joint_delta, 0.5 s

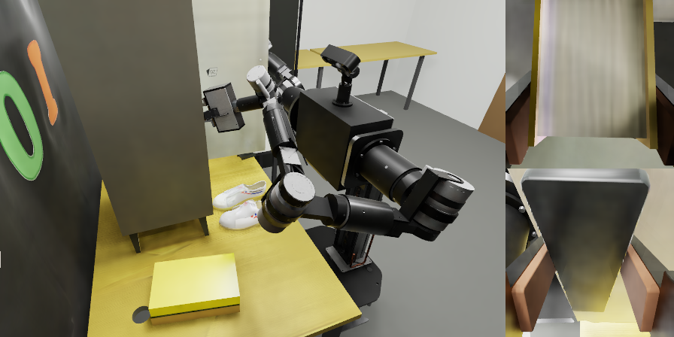R joints 55 16 1 -107 160 87 -27, 175 -391 549, 1 82 -57, 100 -2 0, 30. L joints -19 100 -21 -83 130 -67 32, 499 -121 474, 68 -65 -33, 23 -24 94, 41. Camera 634 813 883, -28 -77 -56, -94 34 0

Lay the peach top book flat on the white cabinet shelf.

R500500500500500500500495 L589502573491689556402459
